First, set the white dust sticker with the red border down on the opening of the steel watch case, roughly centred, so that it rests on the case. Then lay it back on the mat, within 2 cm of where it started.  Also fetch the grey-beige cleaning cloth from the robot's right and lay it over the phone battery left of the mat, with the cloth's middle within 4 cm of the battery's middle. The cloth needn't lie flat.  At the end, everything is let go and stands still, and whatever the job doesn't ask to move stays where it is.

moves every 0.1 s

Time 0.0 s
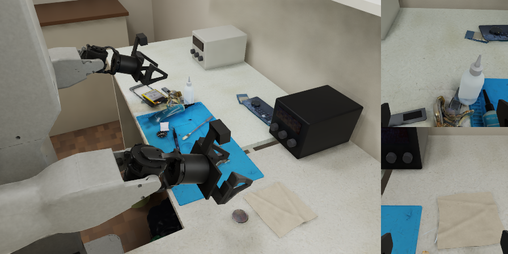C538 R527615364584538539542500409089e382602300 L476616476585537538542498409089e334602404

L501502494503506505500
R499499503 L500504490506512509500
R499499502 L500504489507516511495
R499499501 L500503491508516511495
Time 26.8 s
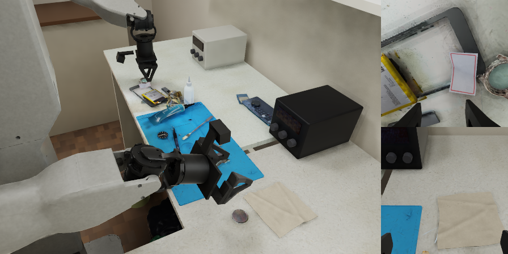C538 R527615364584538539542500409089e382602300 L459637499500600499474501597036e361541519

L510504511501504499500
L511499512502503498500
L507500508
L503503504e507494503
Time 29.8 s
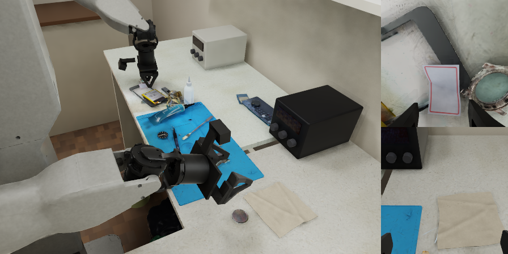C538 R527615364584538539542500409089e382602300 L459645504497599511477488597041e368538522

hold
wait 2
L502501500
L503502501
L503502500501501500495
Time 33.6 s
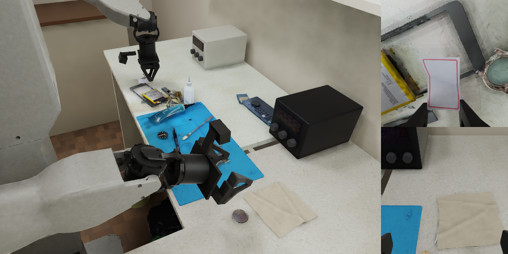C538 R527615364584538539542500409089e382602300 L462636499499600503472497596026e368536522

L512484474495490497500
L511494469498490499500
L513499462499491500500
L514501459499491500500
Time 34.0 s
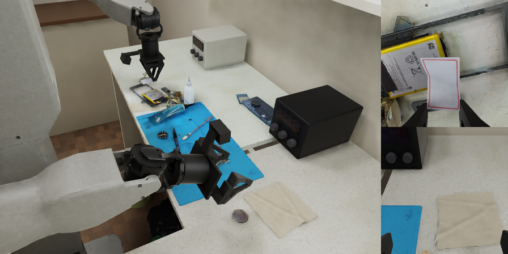C538 R527615364584538539542500409089e382602300 L466632491500600501459499591026e370536522

L514501459499490499500
L512501461499490500500
L512501461499490500500
L513501460499490500500
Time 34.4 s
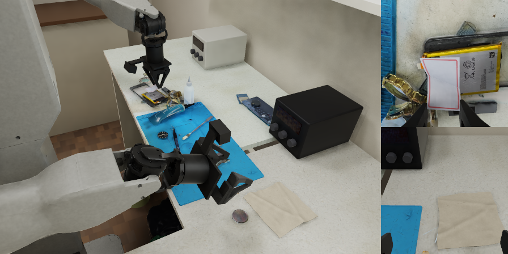C538 R527615364584538539542500409089e382602300 L471631477500600501445499584026e378541521

L511502459499490500500
L512502459499490500500
L512501460499490500500
L511502459499490500500e520524487
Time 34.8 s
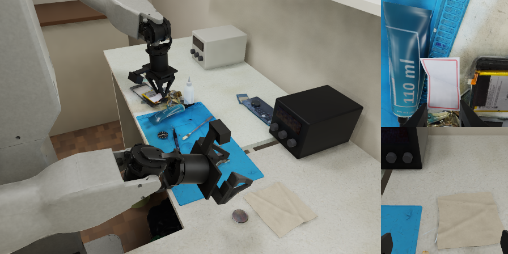C538 R527615364584538539542500409089e382602300 L476631462500600501431499573026e388547518

L511502459499490499500e520526485
L504504472499495500500
L502508477499496501500
L505508479500493501500
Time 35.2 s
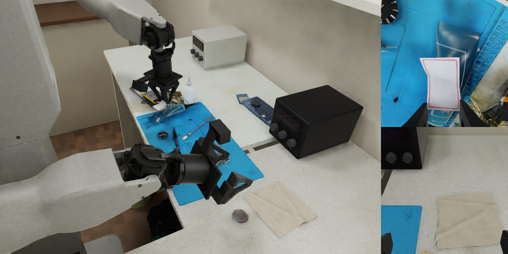C538 R527615364584538539542500409089e382602300 L480631452502600500426501567026e393553514

L504507483500494500500
L503509482
L502511487500498500500
L503511489
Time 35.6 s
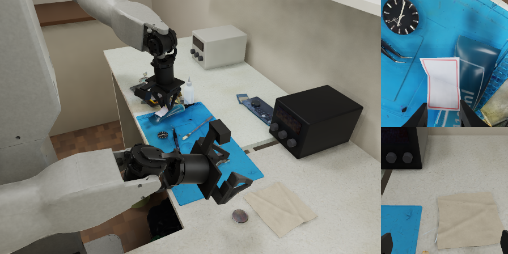C538 R527615364584538539542500409089e382602300 L481634446501600501421500562026e397557511

L501508493
L501507492499499500500
L501508495
L500509494
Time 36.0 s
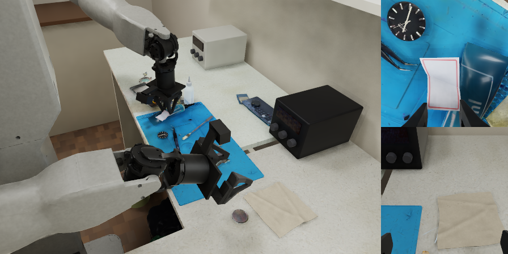C538 R527615364584538539542500409089e382602300 L482636445501600500421500561026e398559510

L501509494500499500500
L501509493
L501508494
L500505495
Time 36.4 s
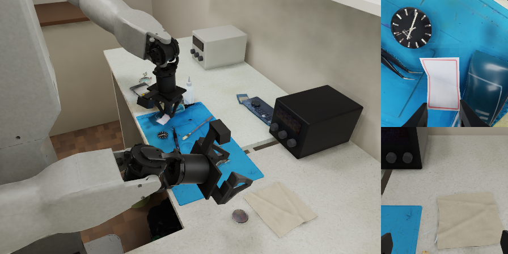C538 R527615364584538539542500409089e382602300 L482639443500600500420500560026e399560509

L500503498
L500502499
L500502499
L500502498
L500502498
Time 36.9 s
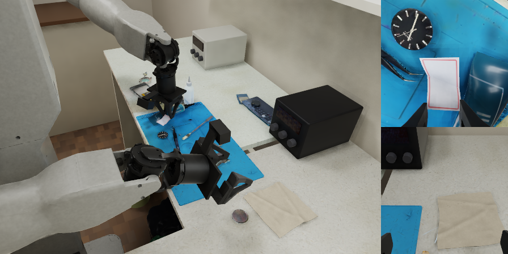C538 R527615364584538539542500409089e382602300 L482639443501600500420500560026e399561509

hold
hold
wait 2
L500504501
L500507501
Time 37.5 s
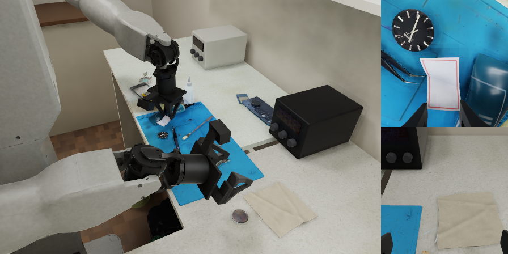C538 R527615364584538539542500409089e382602300 L483640443501600500420501560026e399561509

L500506501
L499506500
L501506500
L500505500
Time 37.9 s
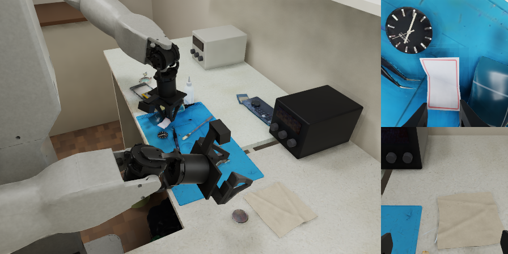C538 R527615364584538539542500409089e382602300 L483643443501600500420500560026e399562508

L499505500
L500505500
L500503500500499500514
L500501499500500500509
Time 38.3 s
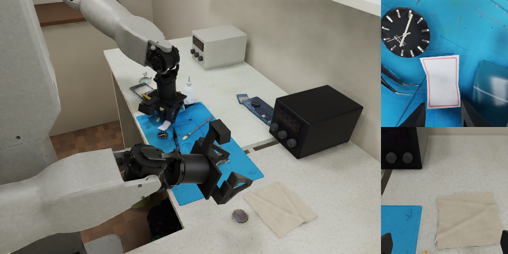C538 R527615364584538539542500409089e382602300 L482644443501600500420500559033e399562508

L500500500500500500505
hold
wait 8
R510509499496499507500 L500485500
R520519498493498514500 L500471500
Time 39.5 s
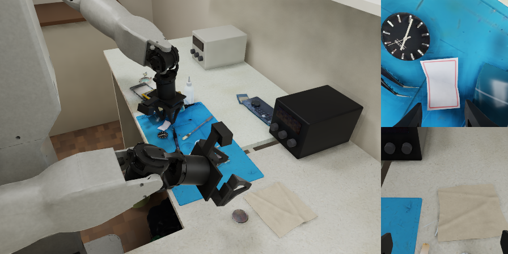C538 R528619364580546539543501410089e385603301 L481643442500600500420500560035e399562508

R530518499491497516500 L499464501
R533515497491498515500 L502463508
R531515498491497515500 L493471519500498499500
R529517498492497515500 L484479526
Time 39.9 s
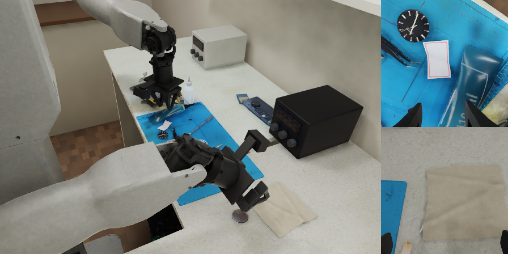C538 R538627363566567534546501411089e404608300 L480630445501600499420501560035e396557512

R521509498495498508500 L486489522
R519513496492497510500e582477416 L485494523501498500504
R522520493490497514500e600466412 L482495525500497500500
R525522491489497516500e609457414 L480494525
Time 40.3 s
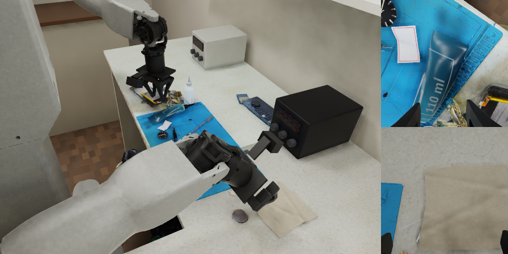C538 R542629365560573534548502412089e420606287 L473627453501600500418501557038e387551516

R530522488487497518500e621448420 L478495532501497501505
R534527484485497521500e630440427 L477495530500497501505
R535528480484498522500e629435436 L479495526e468487506
R532524476485499518500e613437444 L478495529500498500500e466486505
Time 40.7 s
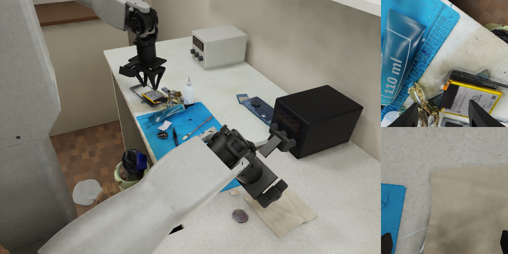C538 R545634369549580534552504414089e440599275 L466624465501600500416501555042e375545519

R529518472486500514500e596440451 L475498529500497500500
R526512470488501510500e579444457 L475498527
R522508471490502507500e563450464 L476496530501497501507
R518503475492502504500e548458471 L477495529500497501507
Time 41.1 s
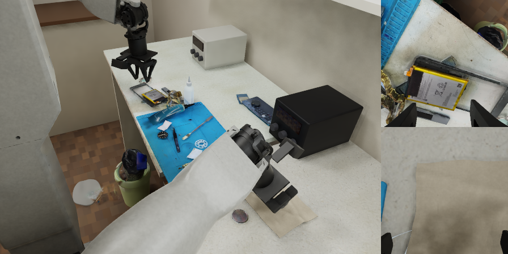C538 R548638367541587529552503415089e458589267 L458624474501600501415500552044e365539521

R515499481495502501500e535466478 L479495526
R513495488498501499500 L478496529501498500500
R508495494 L477495530500497500500
R502498500e514486493 L478495527
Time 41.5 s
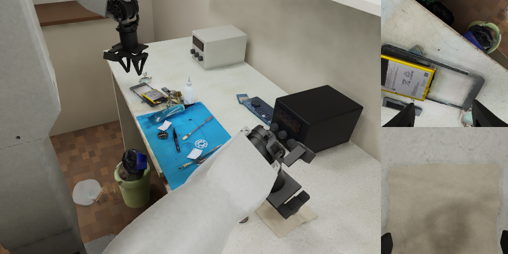C538 R552638362541588524551500414089e467579261 L449622485500600500413500550047e354530522

Re516483492 L478494529501497501507
R504497498 L478494529501497500507
R513491495499502497500 L479495527
Re513486495 L477495529500497501500
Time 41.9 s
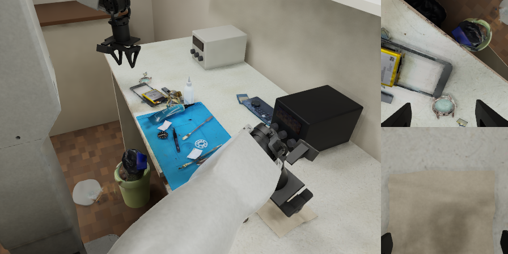C538 R554636362542588524550499413089e471576259 L441620495500600500412500548053e345522521

R493506502e515482492 L478495528
R497502498 L479495527500498500500
R509493495 L486497518
R503497500 L489498514501498500507
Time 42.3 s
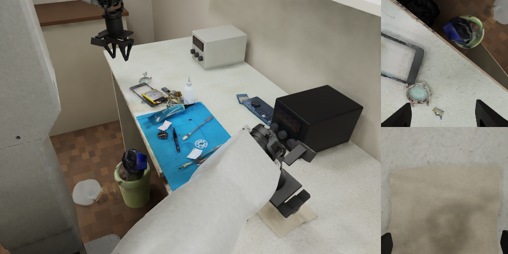C538 R553636362541588524550500414089e474572258 L435618504500600501411500545054e338516519

R496504502e511487496 L490498512500499500507
R495505501e512485495 L490498512500499500505
R501499498 L490497513
R508493498 L493498510
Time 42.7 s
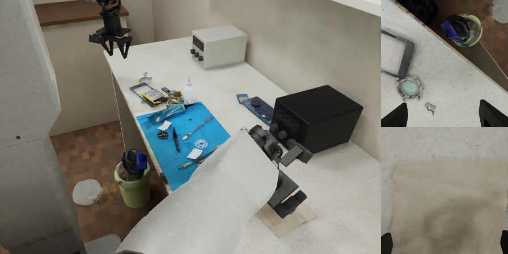C538 R552638362540589524551501414089e476570257 L432617507501600501410501545059e336513518

L494499507
R494506501e507490497 L494499506500499500500
R495504500e508489497 L494499506
R502498499 L494499507
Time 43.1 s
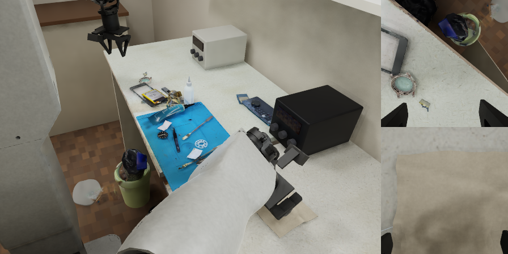C538 R549640363538589524551501414089e478568257 L431617509501600501410501544059e334512518

R507494499 L495500506
L496500503
R495504501 L498501501
R497503500
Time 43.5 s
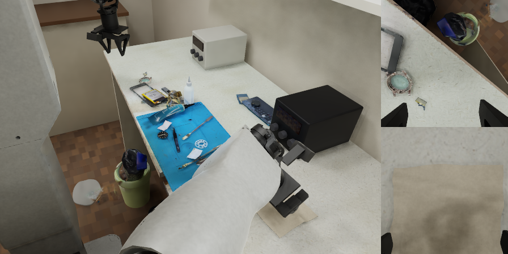C538 R552637362541588524551500414089e478567256 L429617511501600501410501544059e333511518

R499502499
hold
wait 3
R501503501
R502505501
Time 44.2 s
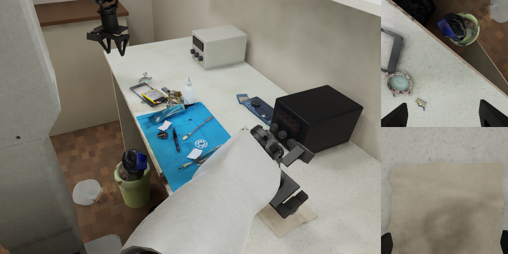C538 R552638362541588524551500414089e478567256 L429617511501600501410501544059e333511518

R503505502
R503505503
R503506505e506498504
R502506504e507497503
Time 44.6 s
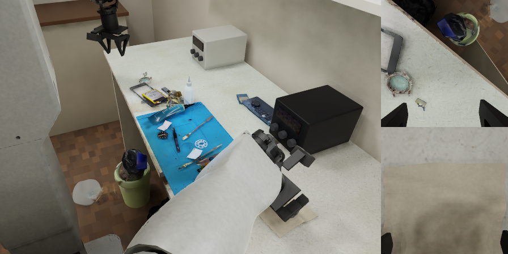C538 R553641362540589523551500414089e479567257 L429617511501600501410501544059e333511518

R504503503
R507502502
R505504502
R504505503
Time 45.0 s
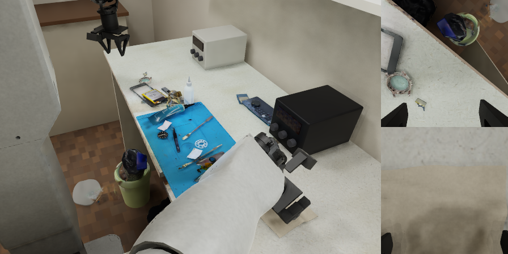C538 R555642362541589523550499414089e481567258 L429617511501600501410501544059e333511518

R503505505
R502505504
R501506503e505498503
R501507503e506497503
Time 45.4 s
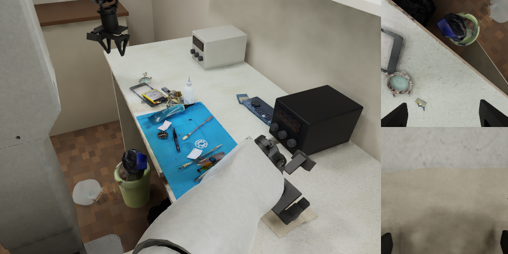C538 R555645363541588523550500414089e481567259 L429617511501600501410501544059e333511518

R504504502
R503505500
R501507500
R498507501
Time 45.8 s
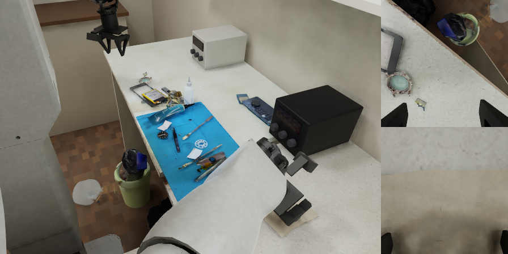C538 R557646363541588524550500414089e482567260 L429617511501600501410501544059e333511518

R498509501
R498511500
R497511500
R500500500500500500500
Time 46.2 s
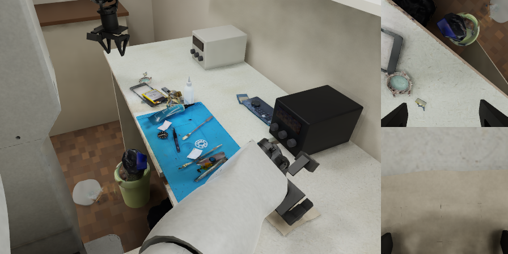C538 R558646364542587525550500413089e482568261 L429617511501600501410501544059e333511518

R500500500
hold
R498502501
R498506500
R498510500
R499509499
R497510499
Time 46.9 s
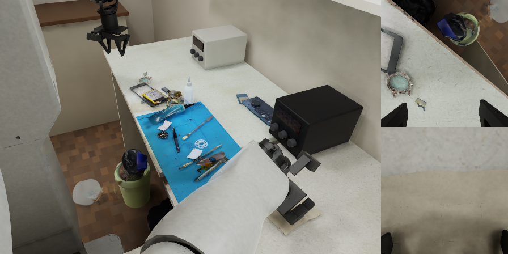C538 R559646365543586526550500414089e483568261 L429617511501600501410501544059e333511518

R496509498499500501460
R495509498499500501460
R494509497499500502460
R495509496498500502460
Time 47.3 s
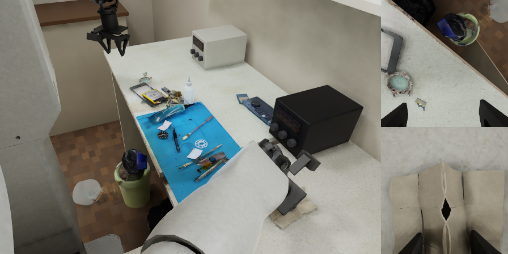C538 R560646365544586526550501413032e483568261 L429617511501600501410501544059e333511518

R495509496498500502461
R494508497499500502476
R493509497499500502490
R493508498499499502492
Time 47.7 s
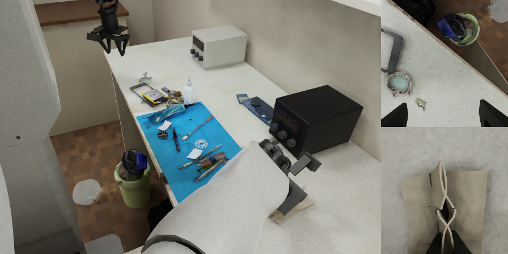C538 R560646365544586526550500413008e483568262 L429617511501600501410501544059e333511518

R494508498499499502492
R494507497499500501492
R494499497
R494490498
R494479500
R500469499
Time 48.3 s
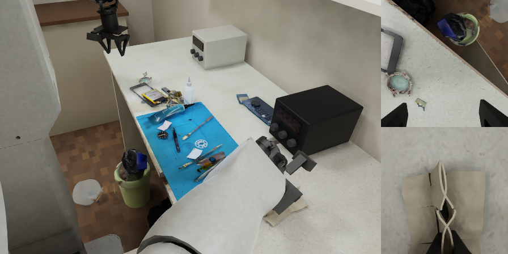C538 R556644364540588524550501413008e482567260 L429617511501600501410501544059e333511518

R505460501
R507457501
R507470502
R507484502
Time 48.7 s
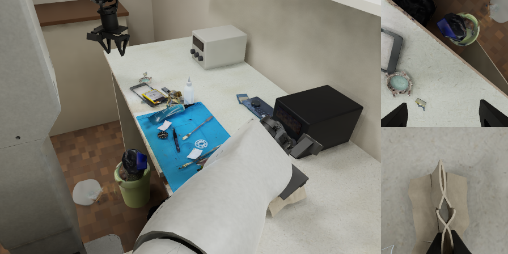C538 R557633364541588525550501413008e483563257 L429617511501600501410501544059e333511518

R505492501
R504495501
R504494502
R503494502
R502495502
R502498501
R501498501
R501498500
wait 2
R491496512500496500493
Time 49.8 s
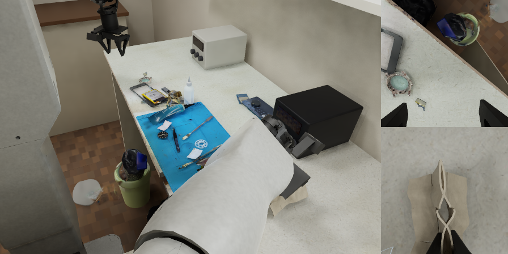C538 R557632364542588525551500414008e484563257 L429617511501600501410501544059e333511518

R482492523501491499493
R481490526501491499493
R478493528501491499493
R477493530501490499493
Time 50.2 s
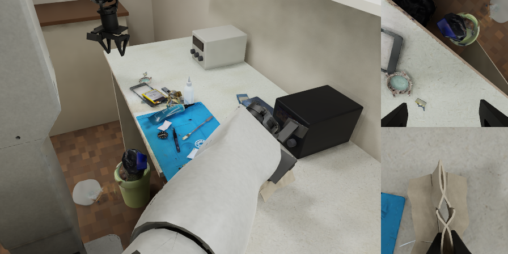C538 R550629373540587530560500420008e485563259 L429617511501600501410501544059e333511518

R478493527502491499493e507499506
R479491527502491499493e509497506
R481489528501490498493
R484489525501492498493
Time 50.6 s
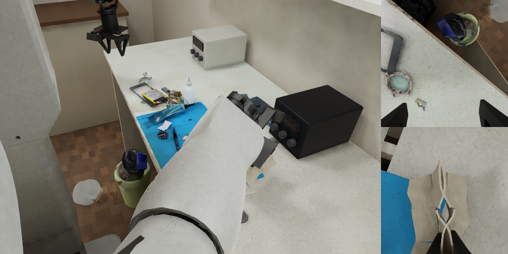C538 R541626383537586536570499428008e487564261 L429617511501600501410501544059e333511518

R481491528502491499493
R475494529501490499493
R477496526501491499493e510499511
R478494529502491500493e513498512
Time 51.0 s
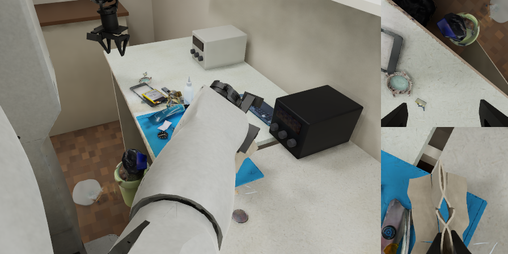C538 R533625392534585541577499437008e489565265 L429617511501600501410501544059e333511518

R481491529501490499493
R487489526501492498493
R480493529501490499493
R474499530500489501493e514499518
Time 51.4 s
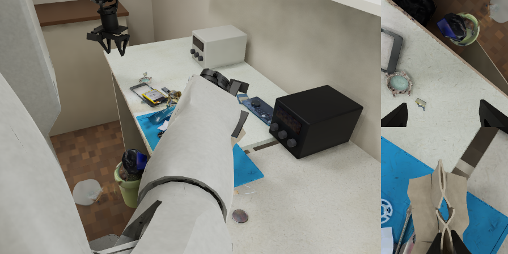C538 R525623403529584546586499448008e493566271 L429617511501600501410501544059e333511518

R476499526500491501493e516495517
R481493529501491500493
R484490531502490498493
R481496528501490499493
